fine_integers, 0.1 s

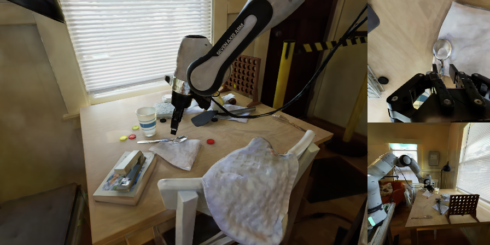R 675 304 58, 24 13 -96, -58 81 -4, 30. Camera 167 734 441, 64 -61 -47, -71 -70 -6
67477,30376,5768,-8885,27270,691,2968

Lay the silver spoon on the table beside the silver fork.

69331,32474,5663,-9794,27030,549,3039
